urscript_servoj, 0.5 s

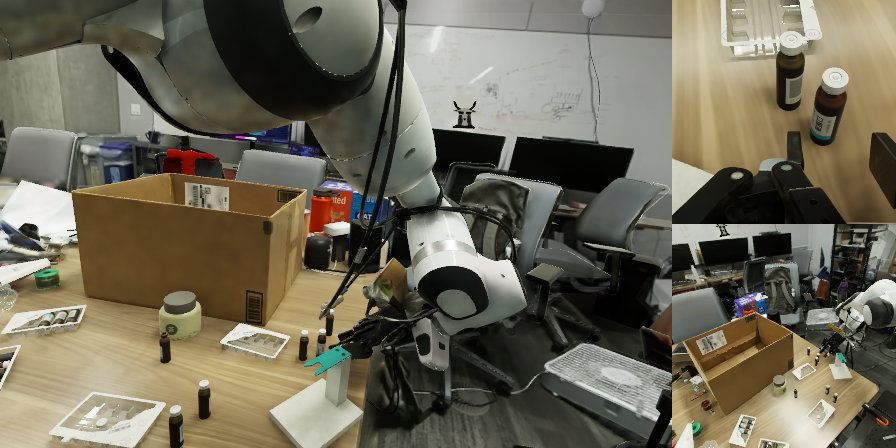R joints -30 64 -10 -74 56 99 34, 594 -229 46, 16 78 -60, 98 -20 0, 37. Camera 27 -302 449, 95 17 -27, 20 -97 9
servoj([-0.5318, 1.1220, -0.1757, -1.2874, 0.9687, 1.7355, 0.5970])
rq_move(141)

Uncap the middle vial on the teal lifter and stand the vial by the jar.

servoj([-0.5281, 1.1211, -0.1685, -1.3001, 0.9758, 1.7467, 0.5936])
rq_move(139)
